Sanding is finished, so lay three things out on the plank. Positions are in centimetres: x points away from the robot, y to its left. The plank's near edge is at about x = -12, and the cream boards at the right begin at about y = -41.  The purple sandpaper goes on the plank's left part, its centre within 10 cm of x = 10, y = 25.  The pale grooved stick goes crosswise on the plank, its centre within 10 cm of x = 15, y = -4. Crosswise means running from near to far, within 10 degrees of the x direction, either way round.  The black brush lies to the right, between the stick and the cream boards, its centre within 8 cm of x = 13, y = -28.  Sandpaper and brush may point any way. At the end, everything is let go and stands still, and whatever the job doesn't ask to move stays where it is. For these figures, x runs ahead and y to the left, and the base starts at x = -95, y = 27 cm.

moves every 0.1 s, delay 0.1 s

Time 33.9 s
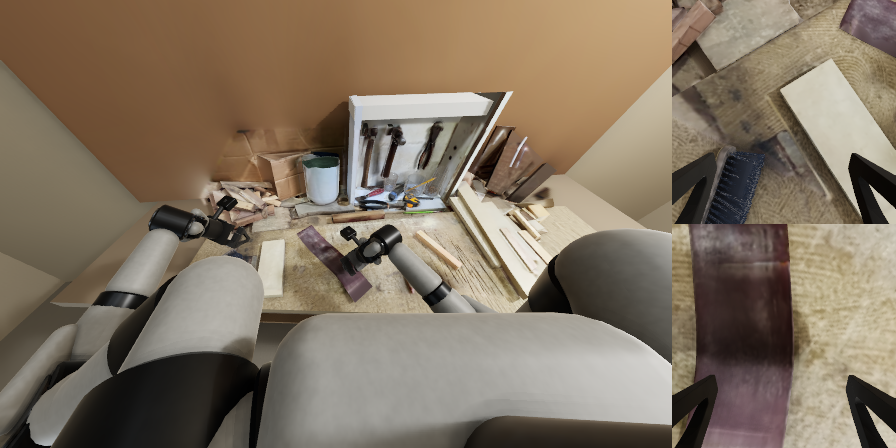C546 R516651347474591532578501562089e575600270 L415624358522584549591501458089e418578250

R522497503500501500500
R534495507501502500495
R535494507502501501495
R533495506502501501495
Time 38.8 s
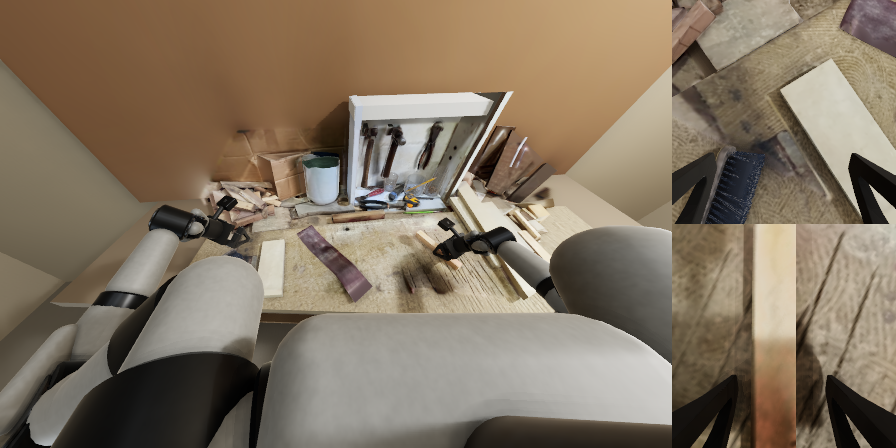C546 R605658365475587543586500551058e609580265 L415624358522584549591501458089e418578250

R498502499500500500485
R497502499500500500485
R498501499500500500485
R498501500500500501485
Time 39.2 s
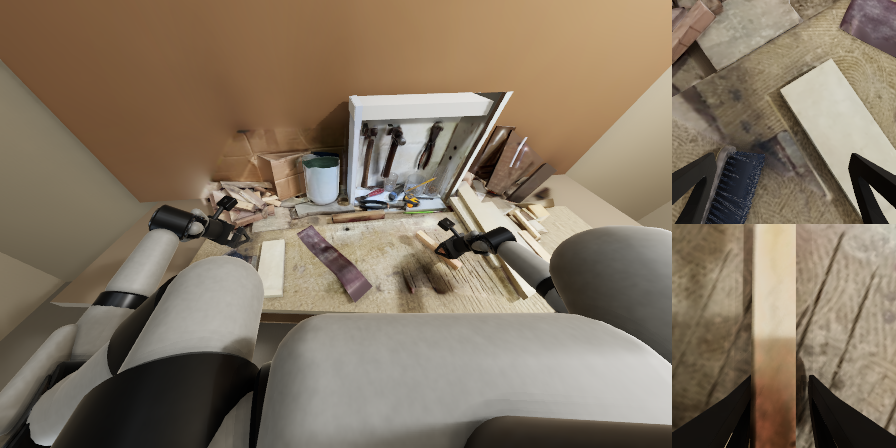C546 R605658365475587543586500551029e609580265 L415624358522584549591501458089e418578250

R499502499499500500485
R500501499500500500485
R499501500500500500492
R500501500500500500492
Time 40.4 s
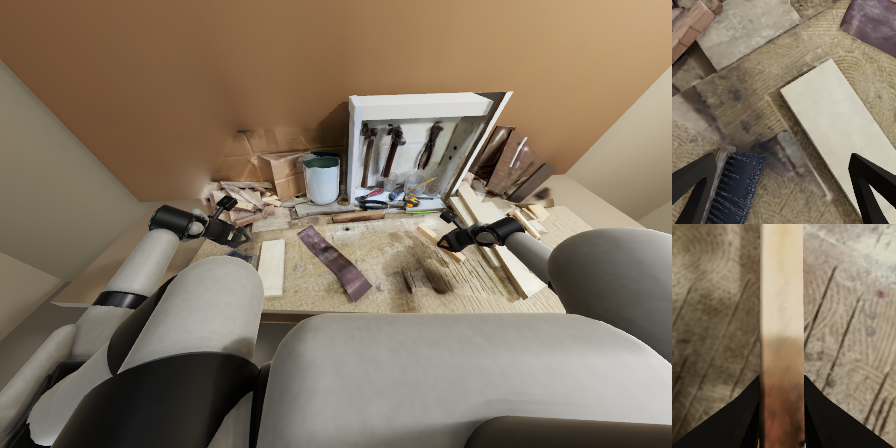C546 R603649366474586543586500552026e612577263 L415624358522584549591501458089e418578250

R503501499
R504500499
R503500499
R503500499
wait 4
R489500501500504500490
R478500502500507500490
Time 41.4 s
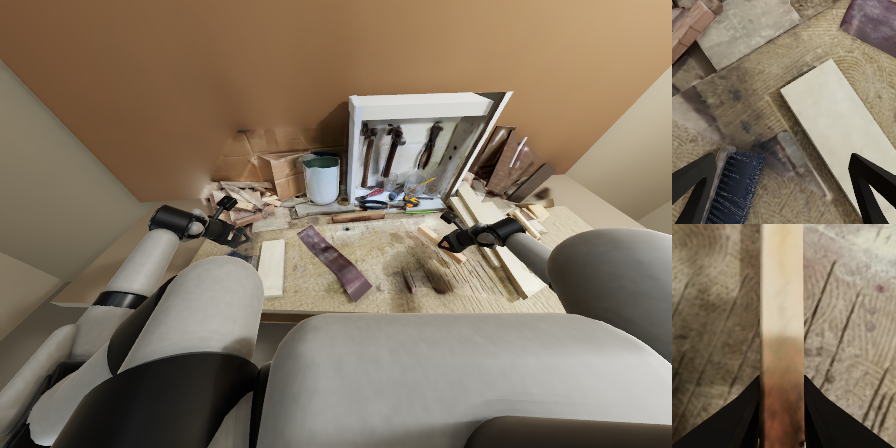C546 R605650365477587543587499549026e611578263 L415624358522584549591501458089e418578250

R462500504500509502490
R457500505501511502490
R460500505501510502490
R461500504501510502490
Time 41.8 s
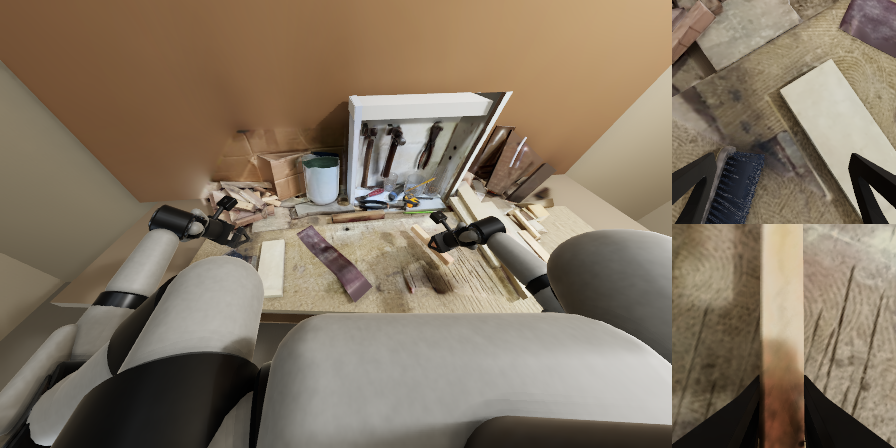C546 R591650366483587545593499536026e604585264 L415624358522584549591501458089e418578250

R462499505501511501490
R458499505501511502490
R457499505501511502490
R458499505501512502490
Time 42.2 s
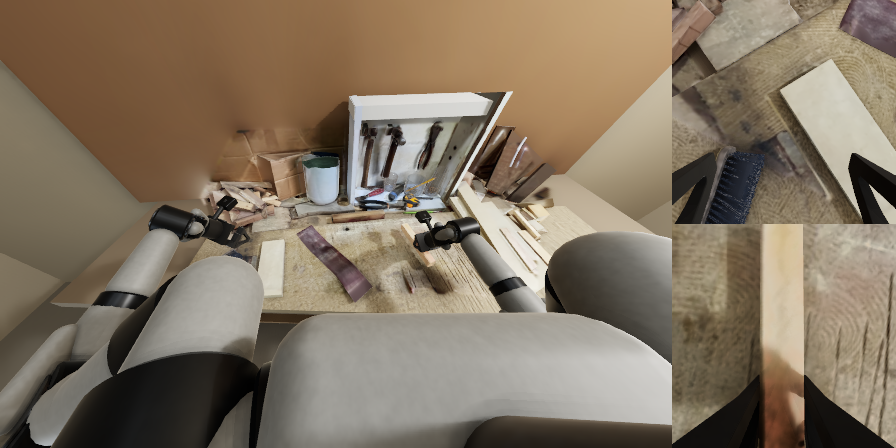C546 R578651366491588547598498521026e591595266 L415624358522584549591501458089e418578250

R459498505501512502490
R460500505501512502490
R460502505501511502490
R464504504501510502490e444514501
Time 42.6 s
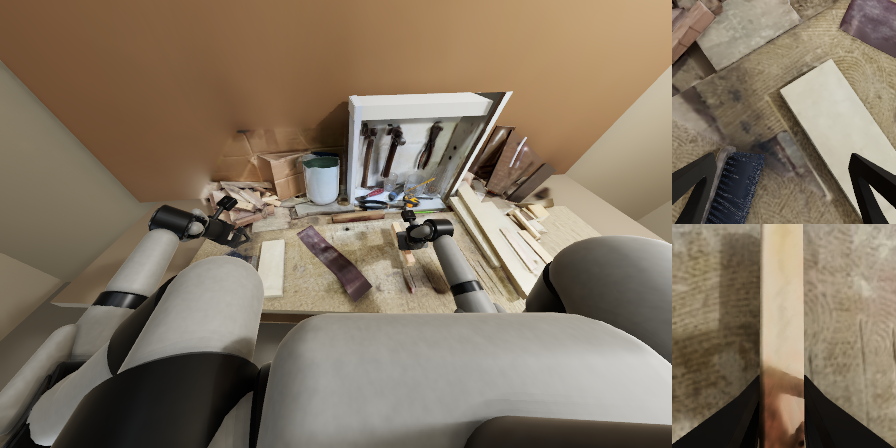C546 R565651368498587549600499506026e576602267 L415624358522584549591501458089e418578250

R475514501500506501490e455510498
R481522500500504502490
R491518501
R496512500
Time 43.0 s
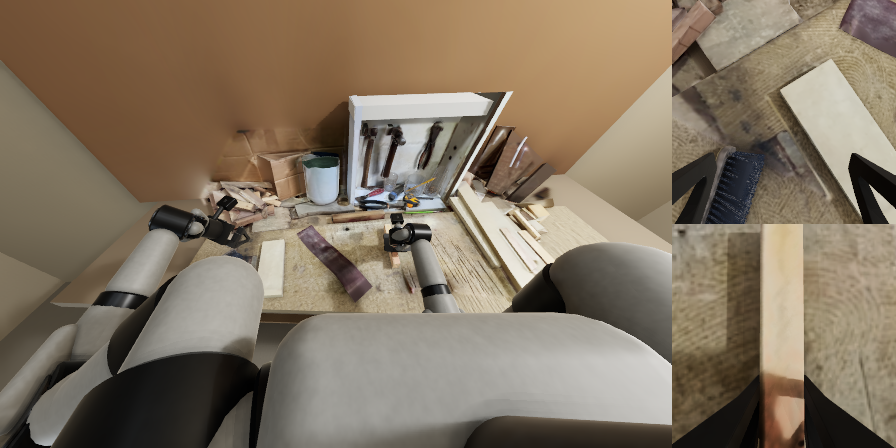C546 R557657368502587549600499498026e561606267 L415624358522584549591501458089e418578250

R499503503
R499502503e486502499
R499502502501500500537e486502499
R497502500500500502537
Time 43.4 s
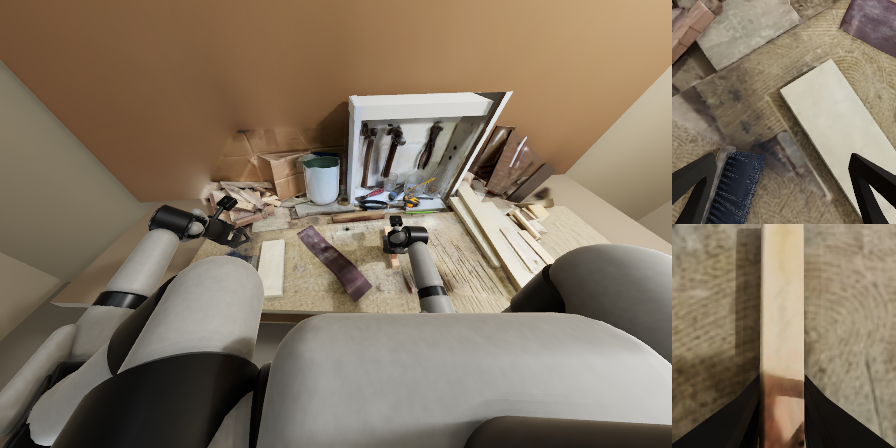C546 R557658369503587550600498497030e559606267 L415624358522584549591501458089e418578250

R497502499500500502528
R499500501500500501508
hold
hold
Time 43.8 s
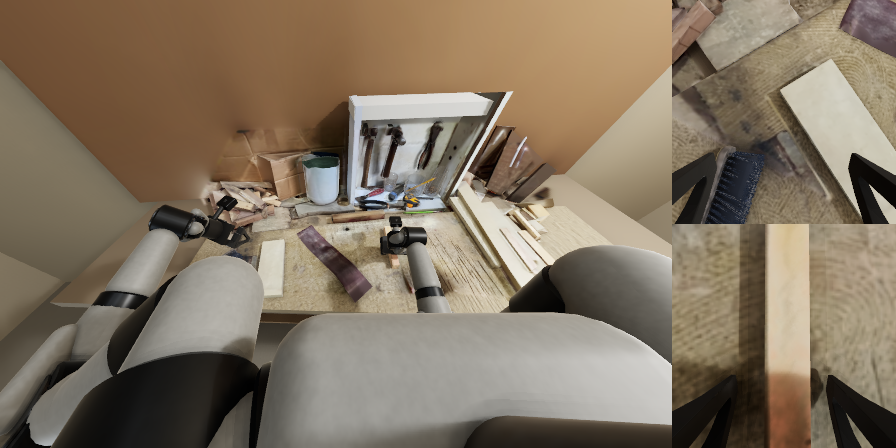C546 R556659369502587550600499497062e557606267 L415624358522584549591501458089e418578250

hold
R500490501
R500481501
R500471502
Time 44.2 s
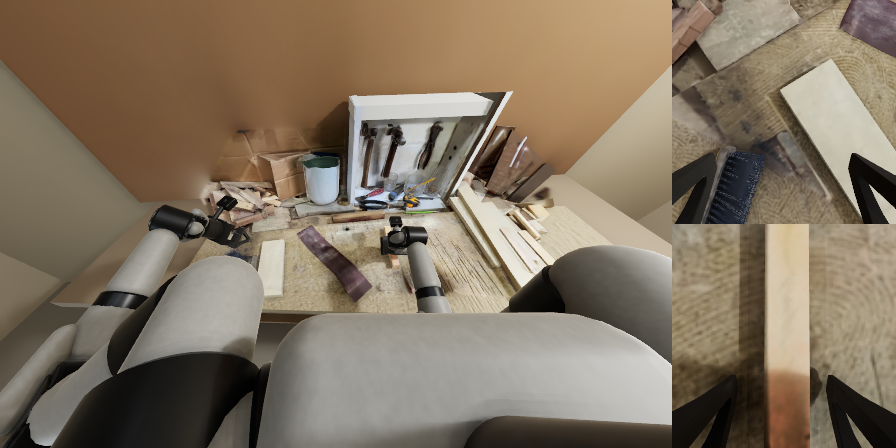C546 R556658368502587549600499497062e557606267 L415624358522584549591501458089e418578250

R499468501e492499503
R499477503e492499503
R497490504
R497501500
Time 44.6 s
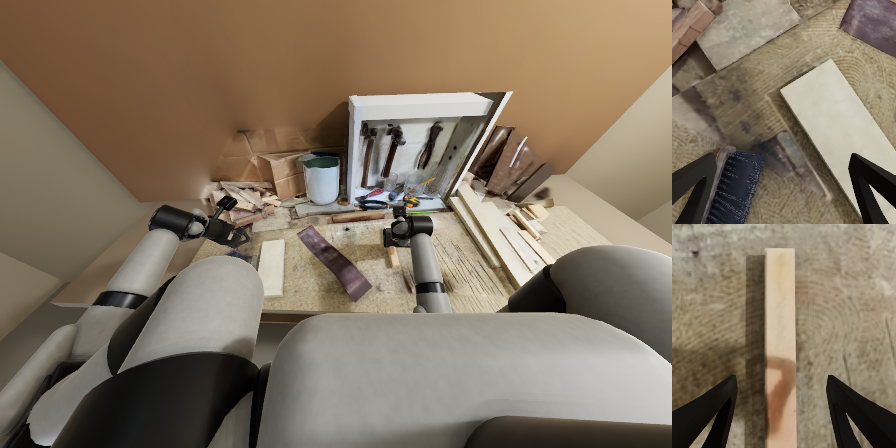C546 R557648369503586550600499497062e556606267 L415624358522584549591501458089e418578250

R498501500
R498501500
R498501500
R498501500
hold
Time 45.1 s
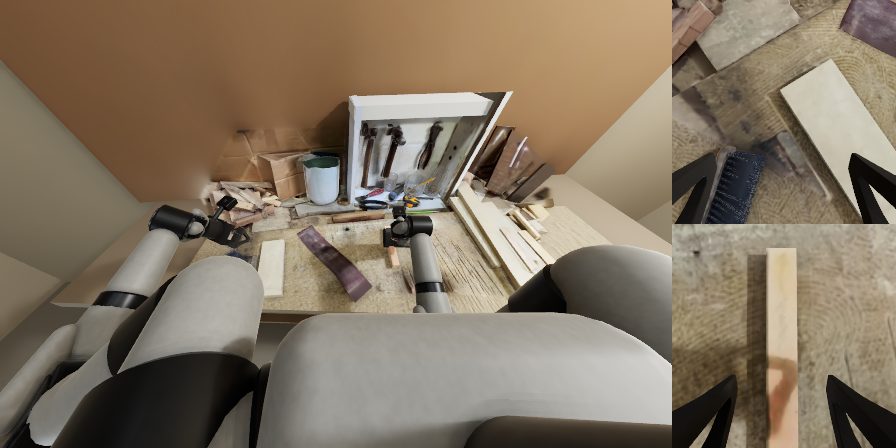C546 R557648369502587550600499497062e556606267 L415624358522584549591501458089e417577250

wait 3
R508493497502499500500 L490506495497504501500
R517485494504499500500 L481511490495507503500
R528479491505500499500 L471517485492508505500
R533482488504500499500 L471521482491509505500
R531483488504499499500 L471520482492508504500
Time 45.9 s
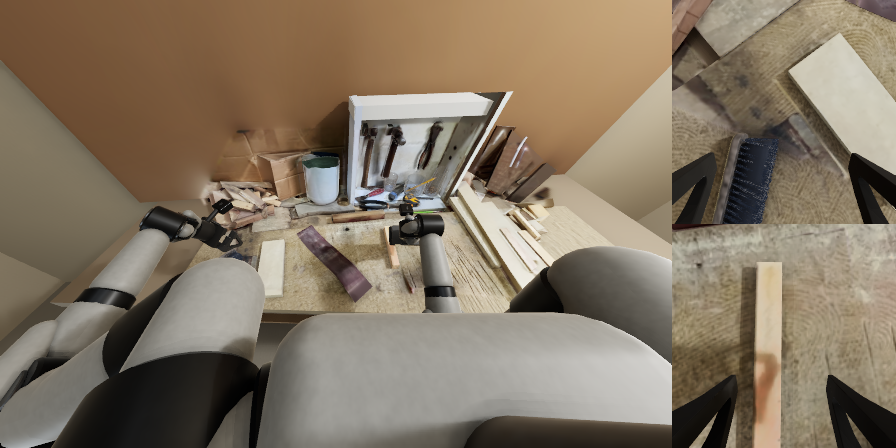C546 R562641367500584554600501498062e560607264 L408627355523588542586502449089e415573250

R531483489505499499500 L471519484492508505500
R531484488504499499500 L472522483492509505500
R534485487504500499500 L471523483492509504500
R521491491 L480512491495505503500
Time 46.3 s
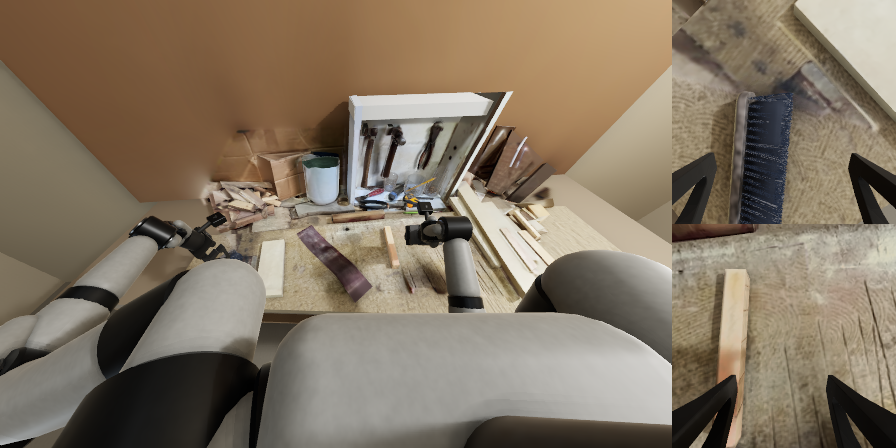C546 R574634363500580559600501499062e568608259 L397637348521593529579501439089e412567252

R521492491503500499509 L485509494496504502500
R525490490503499500509 L485512494496505502500
R538487487504500498505 L479519489495505503500
R535489488504499498508 L489511494497503501500
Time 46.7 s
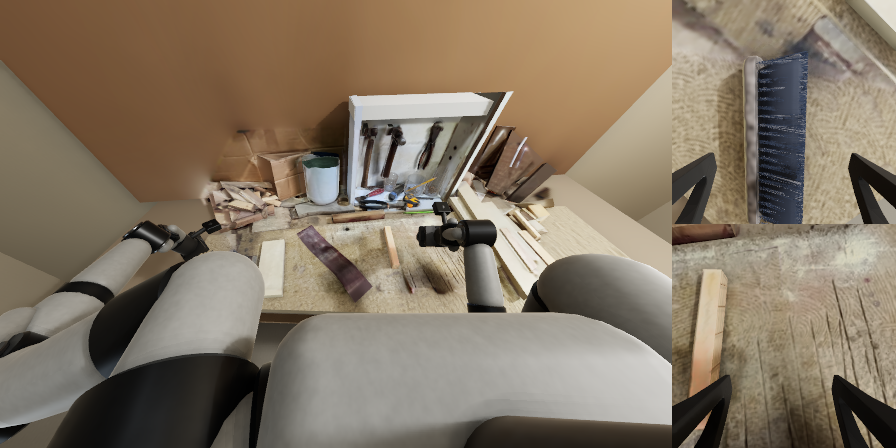C546 R586630359500578563600501499070e575607253 L388642344518596522574501433089e412565255

R533492488504499499508 L500504498
R534494487504500499505 L502499501
R533493487503499499508e522493480
R531494488503499499508e523491481
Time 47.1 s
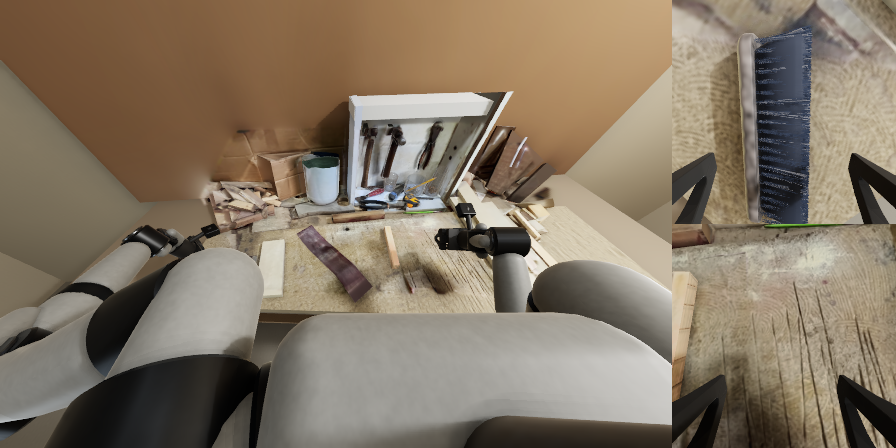C546 R599627354499575567600502500079e582606247 L388644343519596520574500432089e412565255

R529495491503500498505
R523499491
R517499492501499499507
R515497495502499499507
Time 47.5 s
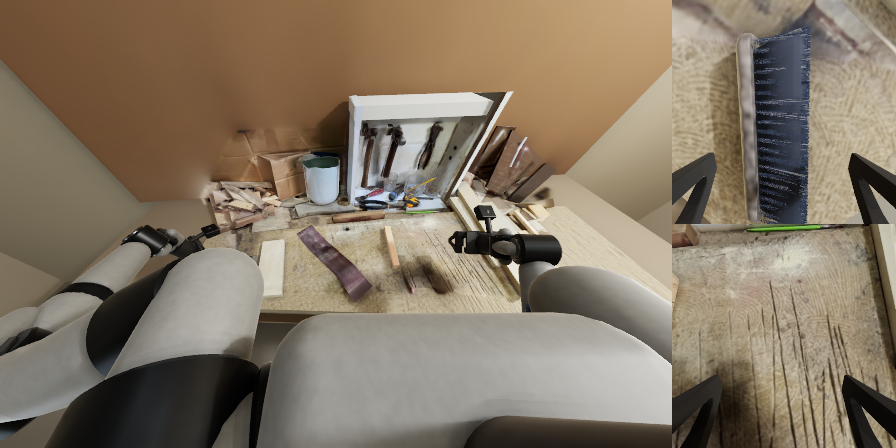C546 R608625351500572569600501500086e587604242 L388644343519596520573500432089e412565255

R513498496
R510499496
R509498497
R509498498
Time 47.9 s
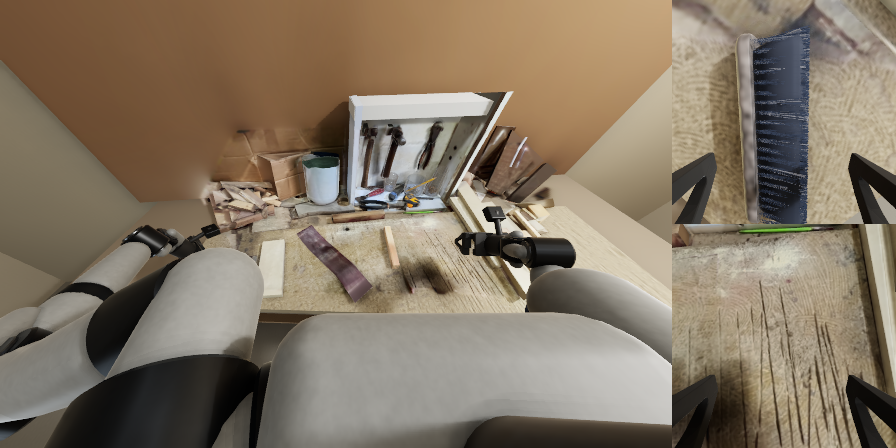C546 R612624349500572570600501500089e589603240 L388644343519596520573499432089e412565255

R509499497e508495493
R509498497501500499500e509495492
R508499497
R506500498
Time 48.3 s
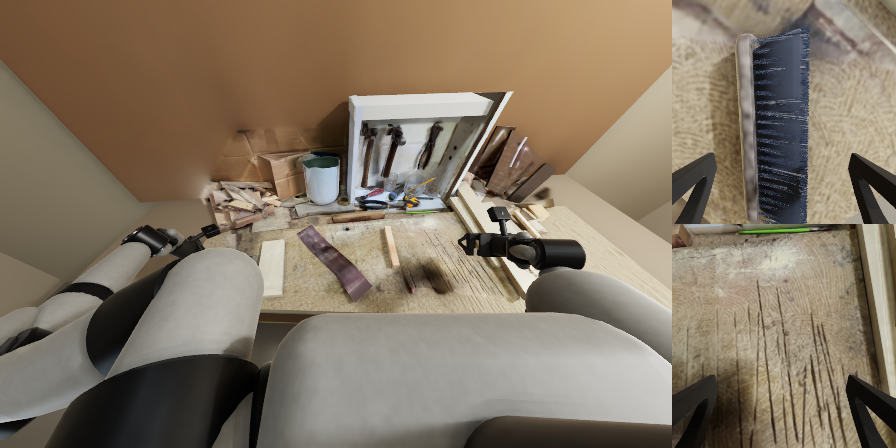C546 R614624348499571570600502501089e591601239 L388644343519596520573499432089e412565255

R503499499
R503498500
R503498500
R502499500
hold
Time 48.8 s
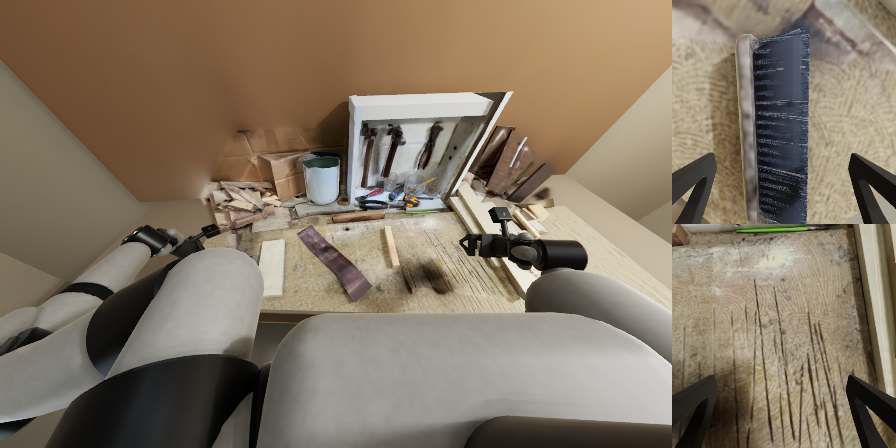C546 R615624348499571570600501500089e591601238 L388644343519596520573499432089e412565256

hold
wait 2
L500508502
L500516503
L501522502
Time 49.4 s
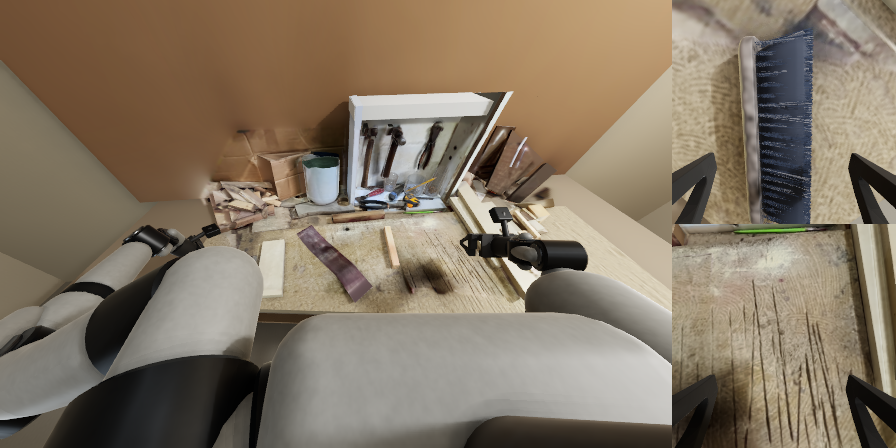C546 R615624348499571570600501500089e591601238 L388645344519596520573500432089e413566257

L501522503
L500523503500498500500
L500519505
L500513504
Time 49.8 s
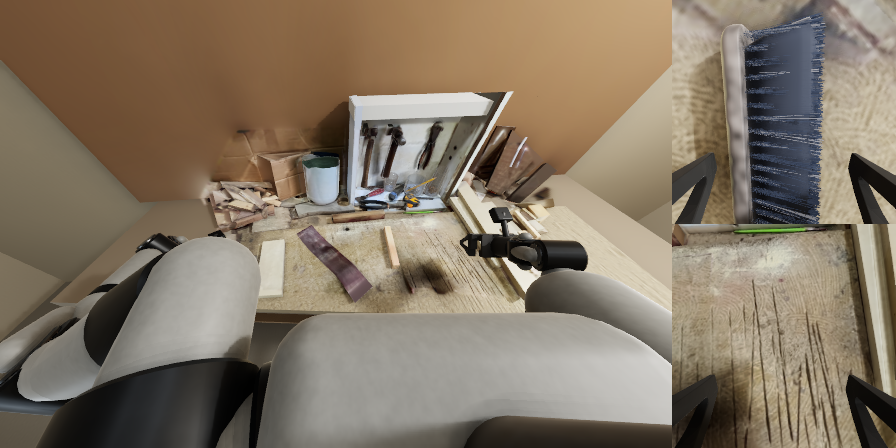C546 R615624348499571570600501500089e591601238 L388654345520596519574498432089e416571260

L499509502
L497505501501500502492
L496503500501499502492
L498502500501499501485
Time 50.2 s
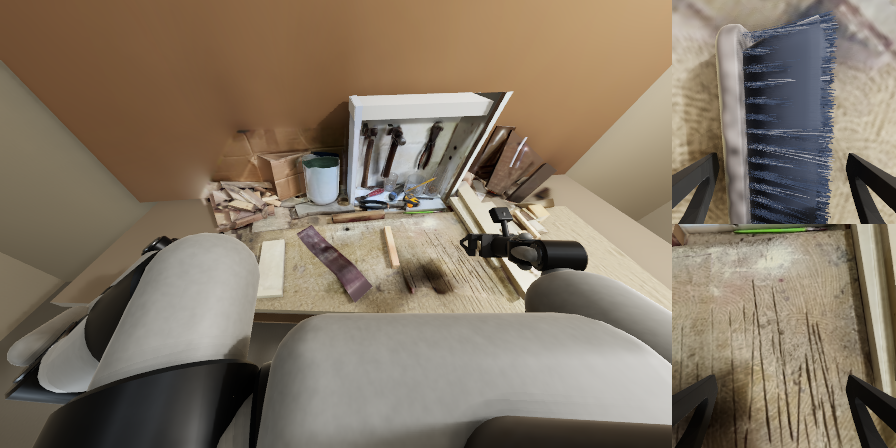C546 R615624348499571570600500500089e591601238 L389657345520596520574499432081e418572262

L498502500500499501485
L498501500500500501485
L498502499500500501485
L498502498500499501485
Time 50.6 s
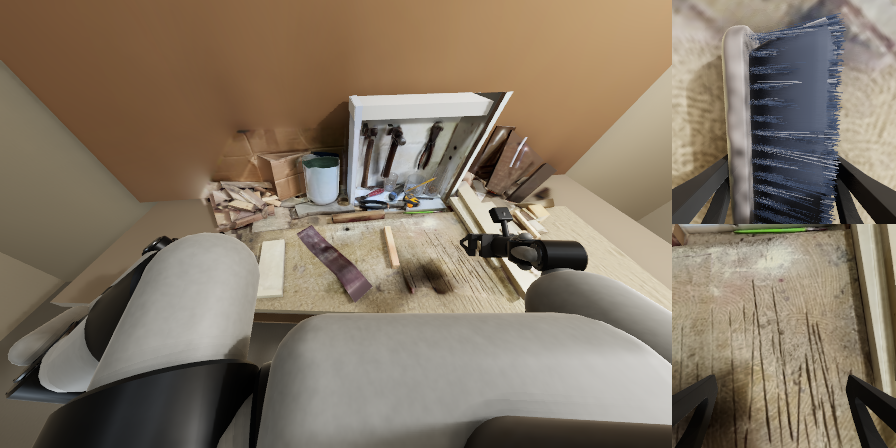C546 R615624348499571570600500500089e591601238 L389657346519596520574499432058e418572262

L498501499500499500485
L499500501500500500485
L499500500500500500492
L500501498500500500492
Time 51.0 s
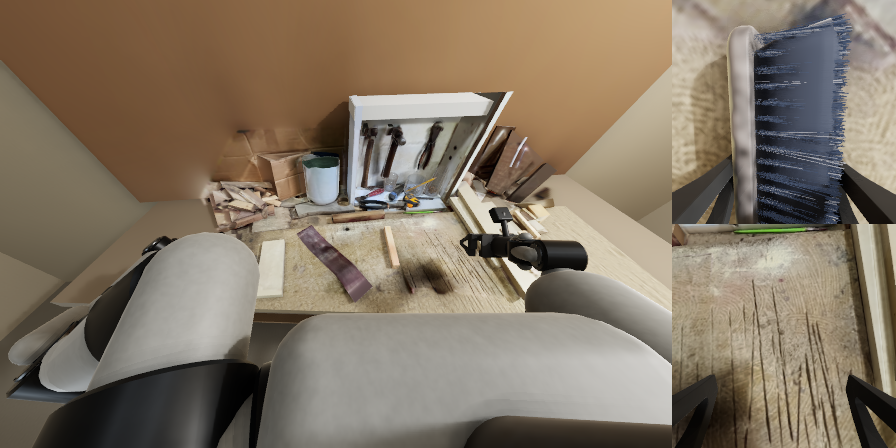C546 R615624348499571570600500500089e591601238 L388657346519596520574500433058e417572262

L500487499500500500492
L500474501
L506463489
L511457477
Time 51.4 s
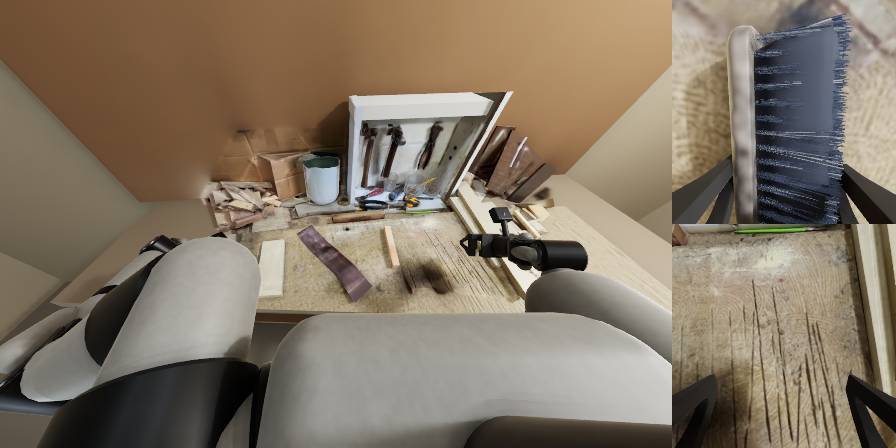C546 R615624348500571570600500500089e591601238 L390650344521596521575498434058e415569257

L510473475
L509501473496502502490
L511509478497500499490
L509501487
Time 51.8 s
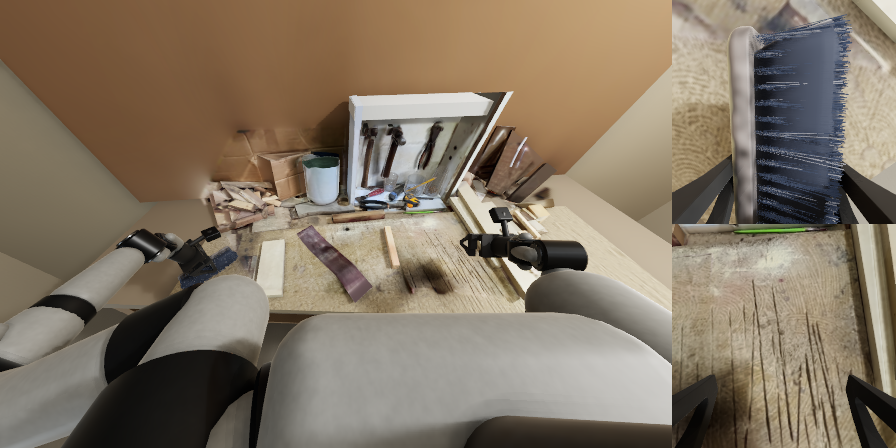C546 R615624348499571570600500500089e591601238 L392643336518596521574500433058e410563247

L506495495
L507494497
L508496495
L508496494
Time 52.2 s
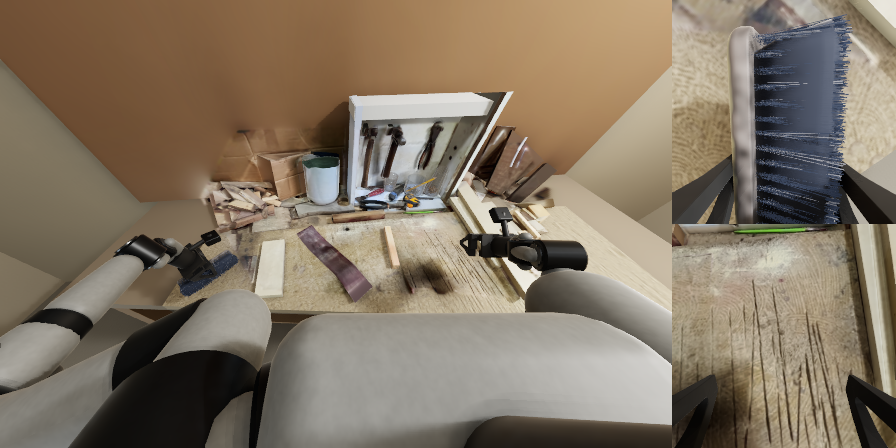C546 R615624348499571570600500500089e591601238 L393641334517596522575502434058e411566242

L507497494
L505498497
L503498499
L503498501
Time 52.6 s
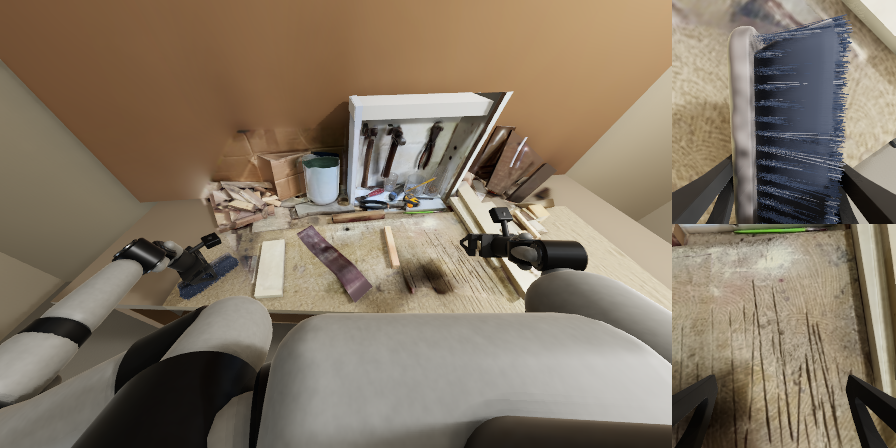C546 R615624348499571570600500500089e591601238 L395642331518596521575500434058e411567240

L503497502
L503496502
L503496502
L502496503
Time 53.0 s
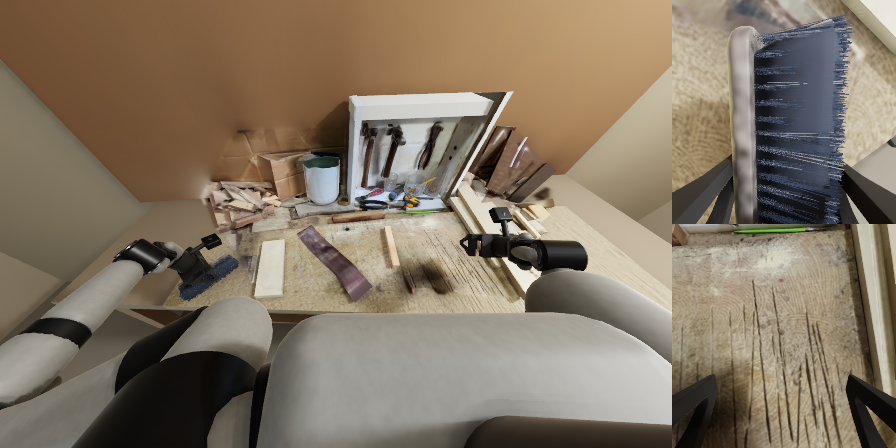C546 R615624348499571570600500500089e591601238 L395642331519596520574500433058e411567240

L501498501
hold
hold
hold
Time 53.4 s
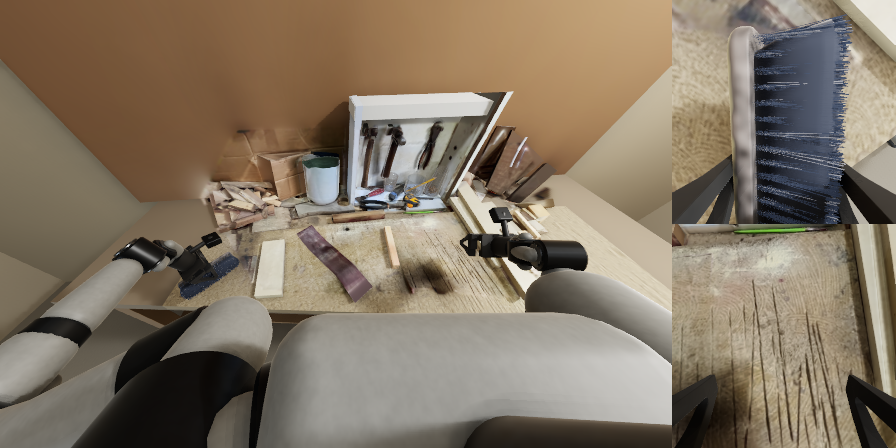C546 R615624348499571570600500500089e592601238 L395641332519596521574500433058e412567241

hold
B502496494
B503493489
B505489484
B506488482
B506487481
B506487481
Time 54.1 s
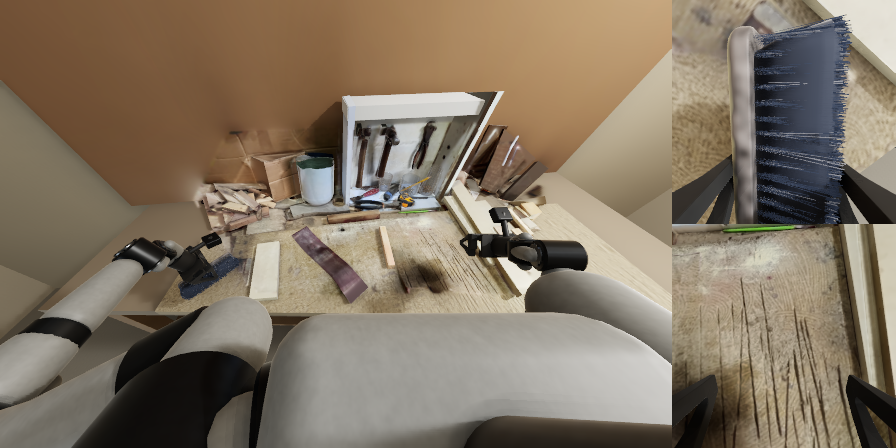C546 R615625347499571570600500501089e592602237 L395642329519596521575500433058e412568238

B506487481
B507487481
B507487481
B507487481
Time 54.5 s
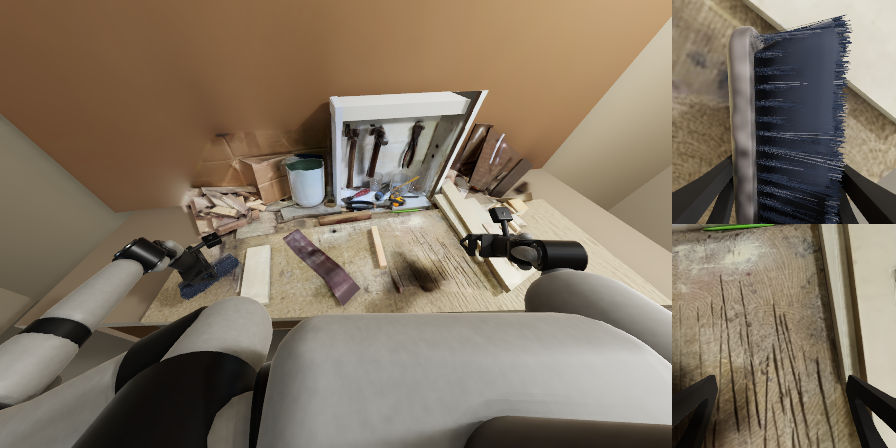C546 R618624351499571570600500500089e594601241 L398641334519596521574500433058e414567243

B506487481
B506487481
B506487481
B506487481
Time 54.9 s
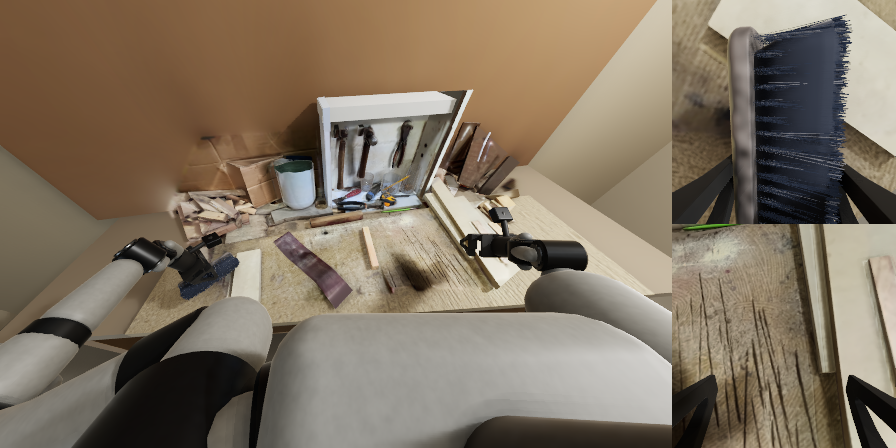C546 R616624350500571570600500500089e592601239 L396641333519596521574500433058e412567241

B506487481
B507487481
B507487481
B507487481
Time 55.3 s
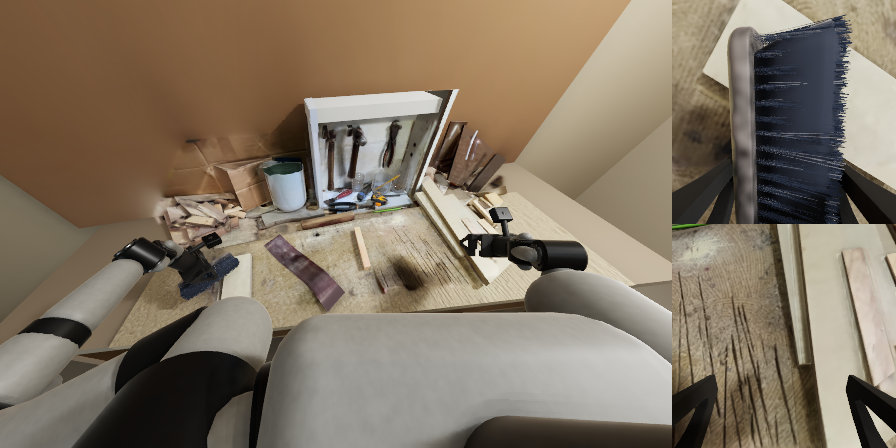C546 R615624347500571570600500499089e590601237 L395641333519596520573500432058e410567241

B506487481
B506487481
B506487481
B506488481
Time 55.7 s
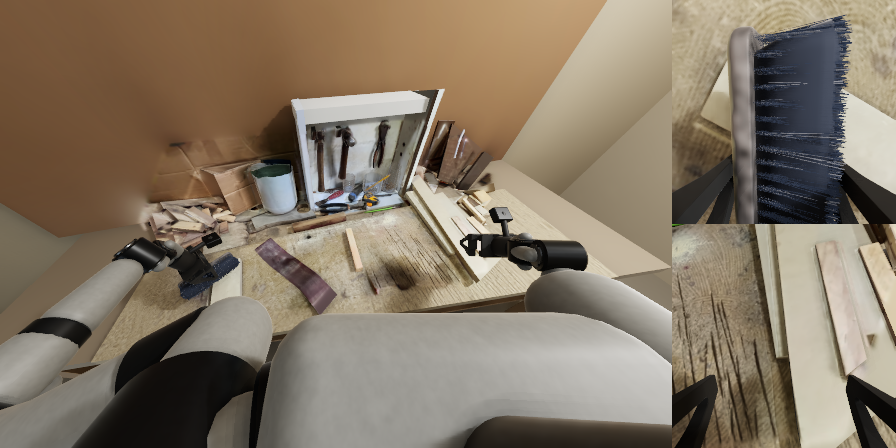C546 R615625350499571570600500501089e592602240 L396642331519596521575500434058e412568240

B507488482
B507488482
B507487481
B507487481
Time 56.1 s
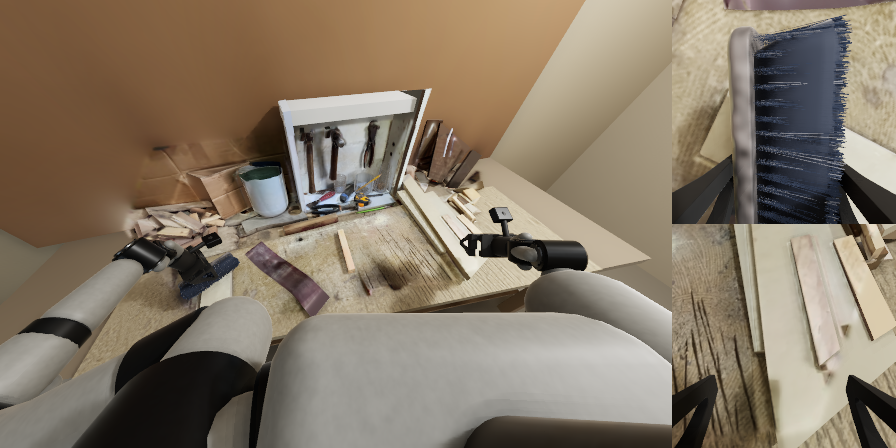C546 R614625348499571570600500500089e590602238 L394642331519596521574500433058e410568240

B506487481
B506487481
B506487481
B506487481
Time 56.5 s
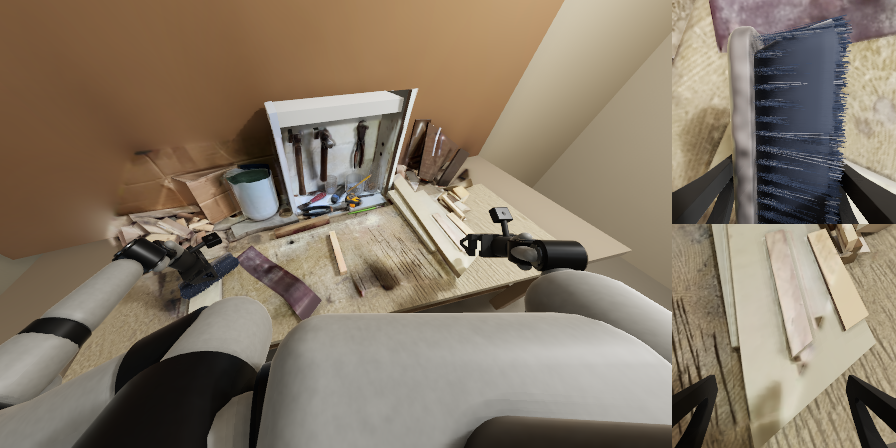C546 R618623349500571570600500500089e594600238 L398640332519596521574500433058e414565241

B507487481
B507487481
B507487481
B507487482
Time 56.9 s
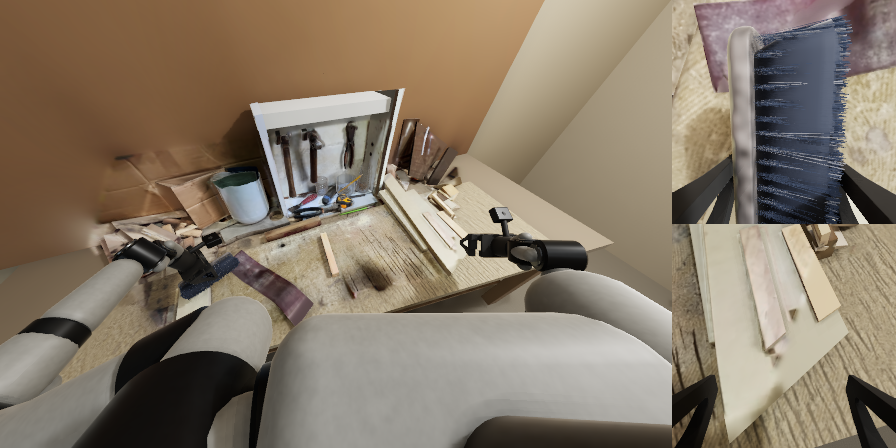C546 R616625350500571570600500500089e592602240 L396642333519596521574500433058e412568242

B506488482
B506488482
B506488481
B507487481
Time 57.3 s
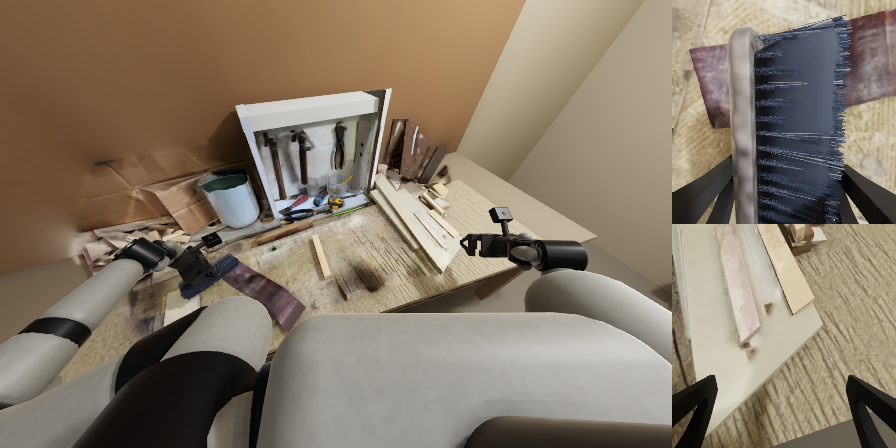C546 R616625348500571570600500500089e591601238 L396642333519596520574500433058e411567241

B507487481
B507487481
B507487481
B506488481
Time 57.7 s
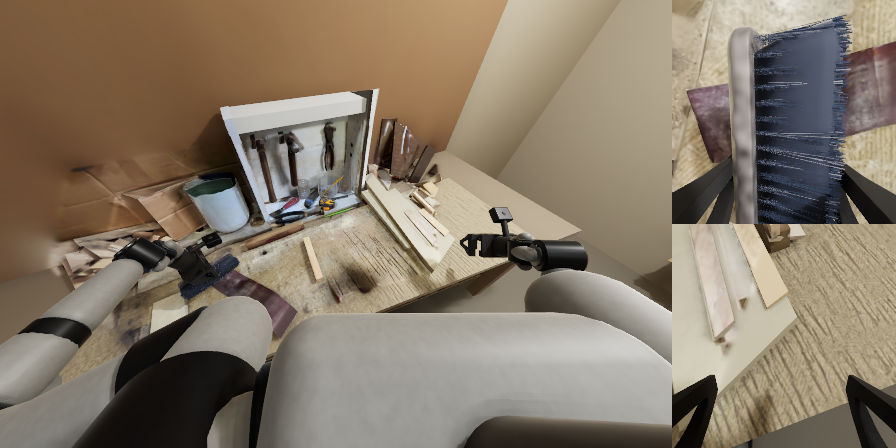C546 R619626349500571570600500499089e593603239 L399643335519596520573500432058e413569243

B505491487
B503494493
hold
hold
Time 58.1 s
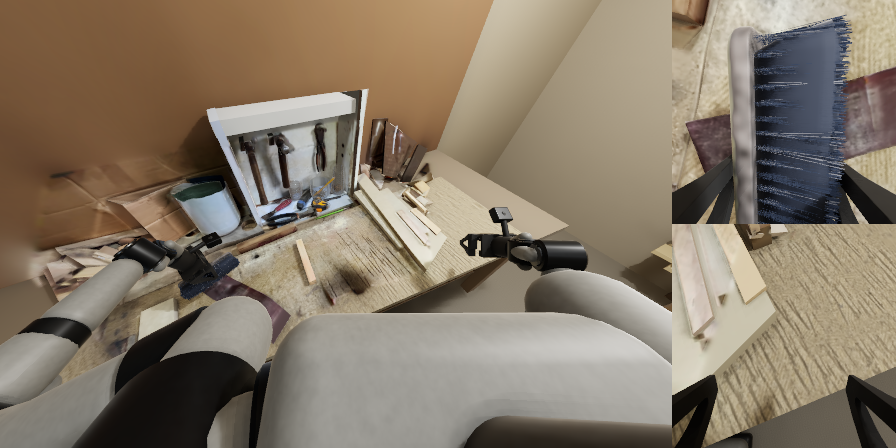C546 R613623347499571570600500501089e590600236 L394641327518596521575500434058e410566236

hold
hold
L512501506
L523501512
L533499518
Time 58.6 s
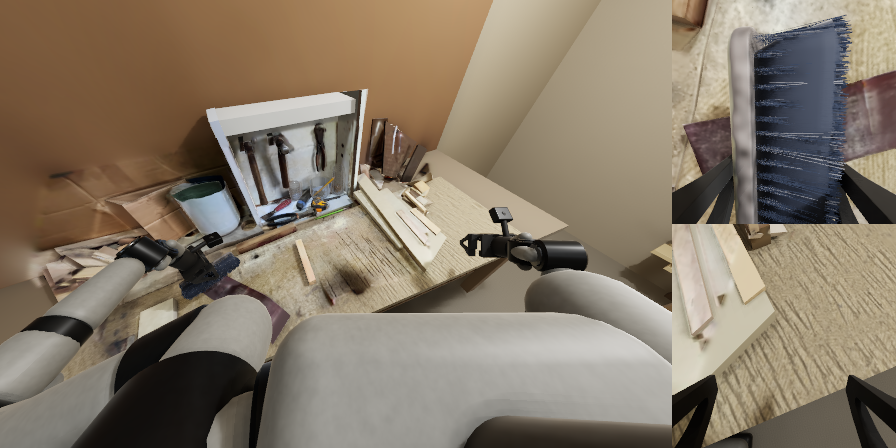C546 R613623347499571570600500501089e590600236 L396641328519596520575499434058e410566237

L532496520
L532494522
L521495516
L520494516
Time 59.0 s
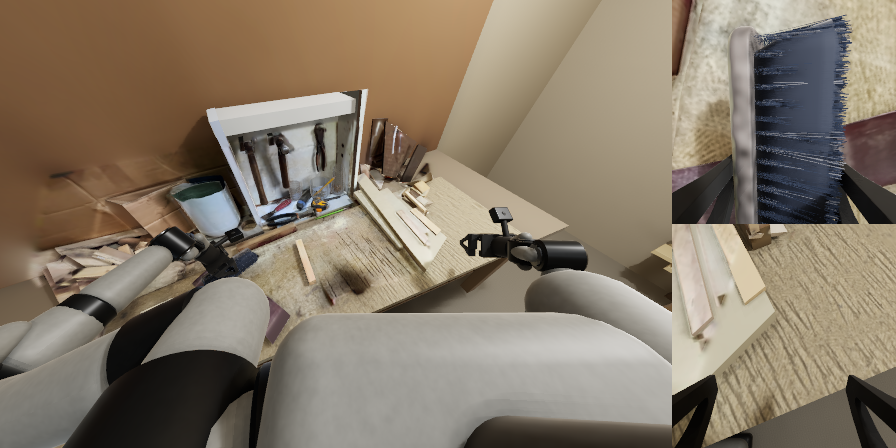C546 R613623347499571570600500501089e590600236 L409642334519596519575498434058e410564243

L525497516
L536498519
L522495517
L521493519503499501490
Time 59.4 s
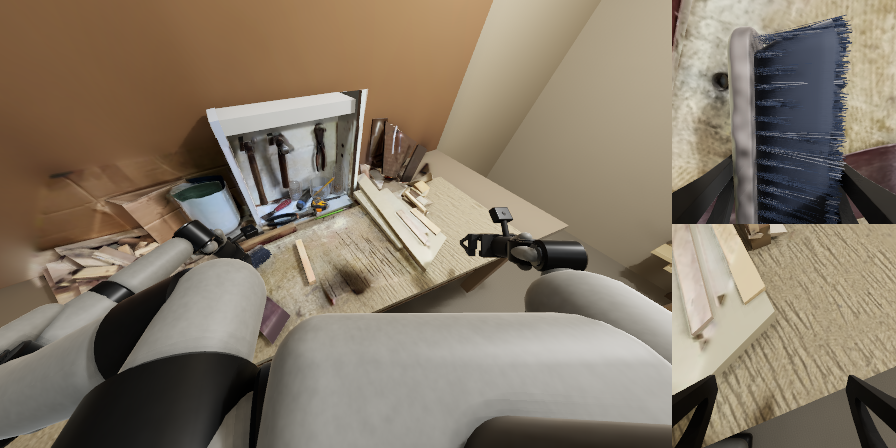C546 R613623347499571570600500501089e590600236 L421642339521596519575497434058e411566249

L525496518
L537498519
L524496515
L523494517
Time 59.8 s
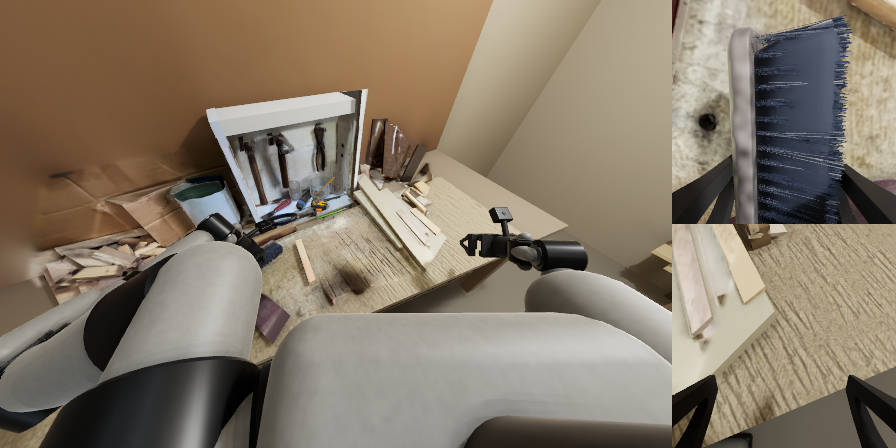C546 R613623347499571570600500501089e590600236 L432642344521596519575497434058e414569255

L526497516
L537499518
L523498514
L519497514
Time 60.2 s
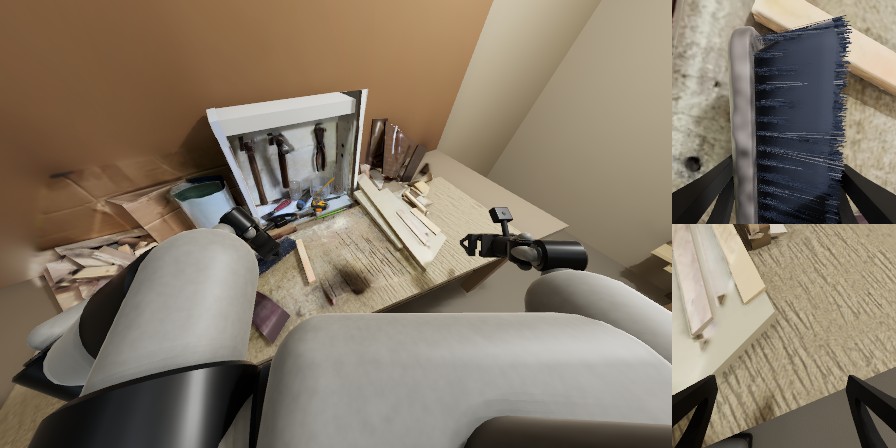C546 R613623347499571570600500501089e590600236 L442641348520596519575497434058e418572260

L523499514
L535500516
L525499512
L521498513
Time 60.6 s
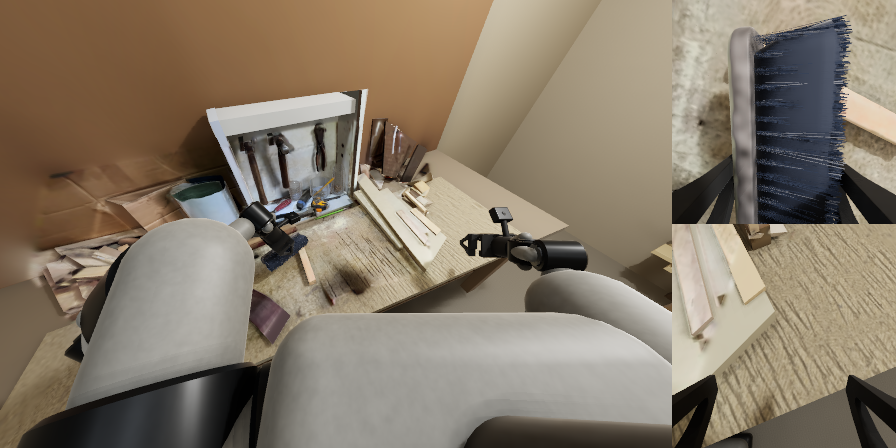C546 R613623347499571570600500501089e590600236 L455641353521596519575497433058e424575267

L524500513501498502490
L536500514
L527499510
L523498511
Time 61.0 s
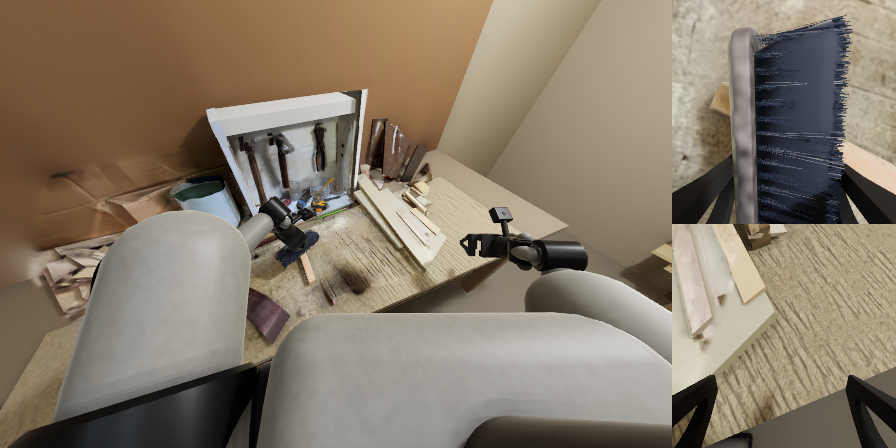C546 R613623347499571570600500501089e590600236 L466641357521596520575497434058e430578273

L526501510
L537501511
L528500507
L524499508
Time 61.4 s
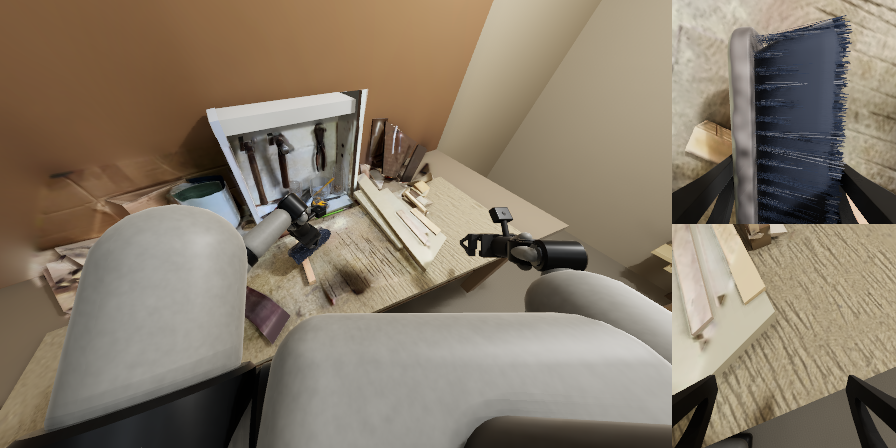C546 R613623347499571570600500501089e590600236 L477641361521596520575497434058e437581279

L527501507
L538501507501499501490
L529500505
L526500504e516500511
